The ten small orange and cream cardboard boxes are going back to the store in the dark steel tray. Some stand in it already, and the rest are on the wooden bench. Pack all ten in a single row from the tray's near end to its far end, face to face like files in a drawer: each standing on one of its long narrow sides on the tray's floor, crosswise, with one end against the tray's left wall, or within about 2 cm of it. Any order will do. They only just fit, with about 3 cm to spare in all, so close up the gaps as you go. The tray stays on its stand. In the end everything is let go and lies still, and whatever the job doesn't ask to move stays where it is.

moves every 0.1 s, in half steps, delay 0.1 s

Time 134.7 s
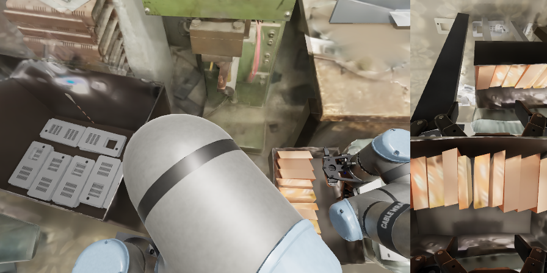C562 R593699308500600500503500600087 L549694259564577499501500600087

done
